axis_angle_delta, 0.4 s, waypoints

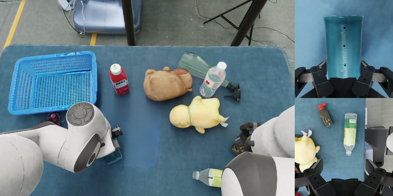R 328 -259 294, -2 1 -100, -100 1 2, 85. L 402 154 38, 0 -1 -100, -47 88 -1, 54. Camera 245 -33 860, 39 5 -92, 6 -100 -2

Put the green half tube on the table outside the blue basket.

left position: 1.0 -0.4 -1.7; rotation: 0.66 0.03 -0.75 0.7; gripper: 8.5
